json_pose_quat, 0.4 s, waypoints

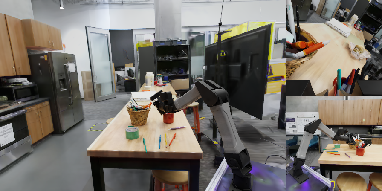R 524 -239 104, 75 -63 -18, -50 -73 48, 22. Camera -58 659 425, 63 -75 -19, -77 -64 -4
{"arm": {"position": [0.524, -0.239, 0.104], "rotation": [0.363, 0.764, -0.074, 0.528], "gripper": 0.022}}

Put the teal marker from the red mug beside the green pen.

{"arm": {"position": [0.527, -0.242, 0.115], "rotation": [0.369, 0.759, -0.064, 0.533], "gripper": 0.023}}
